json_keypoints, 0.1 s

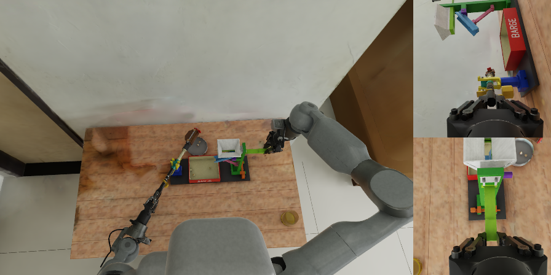R 493 -291 216, 0 25 -97, 100 0 0, 20. L 376 169 111, 88 -47 -4, -1 6 -100, 16. Camera 48 -18 1272, 44 -2 -90, -4 -100 0
{"right": {"points": [493.5, -320.2, 332.7, 473.5, -290.7, 216.4, 513.3, -290.6, 216.4]}, "left": {"points": [270.4, 225.5, 116.0, 375.9, 170.0, 93.2, 376.3, 167.7, 129.0]}}

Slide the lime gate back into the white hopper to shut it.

{"right": {"points": [493.6, -320.4, 332.8, 483.6, -291.0, 216.5, 503.6, -290.9, 216.5]}, "left": {"points": [270.3, 225.2, 114.6, 375.3, 168.1, 100.0, 377.0, 169.6, 119.8]}}
